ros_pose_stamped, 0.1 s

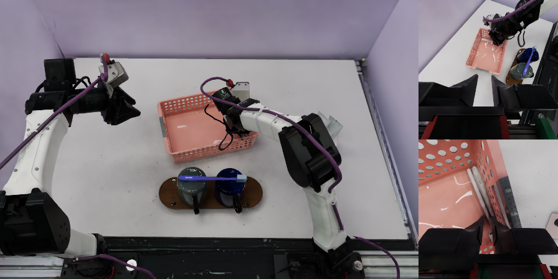R 442 -96 24, 60 -20 -78, -14 -98 14, 21. L 351 204 265, 43 -80 -41, -88 -47 0, 34. Camera -167 0 952, 52 1 -86, 0 -100 -1
right_pose: {position: {x: 0.4419, y: -0.0961, z: 0.0243}, orientation: {x: 0.942, y: -0.042, z: 0.320, w: 0.090}}
right_gripper: {position: 0.0206}
left_pose: {position: {x: 0.3513, y: 0.2035, z: 0.2646}, orientation: {x: 0.722, y: -0.432, z: 0.466, w: 0.276}}
left_gripper: {position: 0.0336}

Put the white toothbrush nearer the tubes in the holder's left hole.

right_pose: {position: {x: 0.4388, y: -0.0827, z: 0.0263}, orientation: {x: 0.954, y: -0.002, z: 0.300, w: 0.029}}
right_gripper: {position: 0.0203}
left_pose: {position: {x: 0.3511, y: 0.2033, z: 0.2646}, orientation: {x: 0.722, y: -0.432, z: 0.465, w: 0.276}}
left_gripper: {position: 0.0337}
